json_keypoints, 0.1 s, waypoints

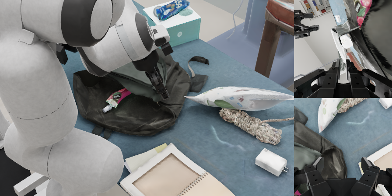R 423 -109 177, 31 -25 -92, -49 -87 7, 70. L 443 182 135, 44 -89 -16, 28 30 -91, 11. Camera -249 -767 999, 50 54 -68, 73 -68 0
{"right": {"points": [385.0, -79.0, 287.2, 444.7, -69.4, 174.2, 400.7, -147.7, 180.1]}, "left": {"points": [391.2, 287.9, 154.4, 447.7, 186.2, 121.0, 439.1, 176.9, 149.2]}}

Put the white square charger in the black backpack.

{"right": {"points": [420.9, -117.8, 285.0, 485.3, -122.6, 174.3, 426.7, -190.9, 179.9]}, "left": {"points": [391.6, 288.2, 153.8, 446.3, 184.6, 126.0, 440.6, 178.6, 144.3]}}
